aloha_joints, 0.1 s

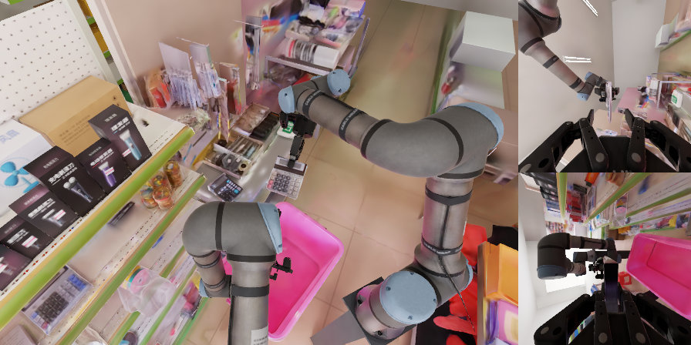R joints -88 -118 -78 -123 132 -60, 489 -233 489, -59 65 -49, 33 -36 -87, 26. L joints -117 -153 -122 122 74 82, 377 -125 427, 65 -64 42, 29 -30 -91, 66. Camera 16 107 1186, 56 -26 -79, -42 -91 0
[-2.045, -2.679, -2.134, 2.123, 1.292, 1.430, 0.75, -1.528, -2.059, -1.360, -2.151, 2.306, -1.056, 0.30]

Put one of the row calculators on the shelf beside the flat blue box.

[-2.045, -2.679, -2.134, 2.123, 1.292, 1.430, 0.74, -1.522, -2.048, -1.364, -2.178, 2.305, -1.081, 0.00]
